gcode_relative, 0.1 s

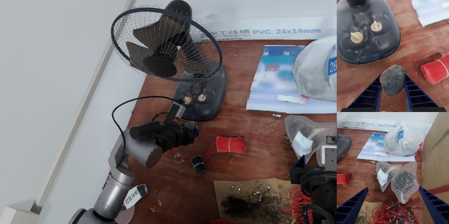R 435 -214 225, 79 14 -59, 18 -98 1, 103. L 507 210 82, 62 -17 -77, -26 -97 0, 39. Camera 174 -180 984, 35 46 -82, 31 -88 -36

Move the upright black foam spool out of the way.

T2 G91 G1 X0.6 Y-2.0 Z0.4 A0.0 B0.0 C0.0 S0.0
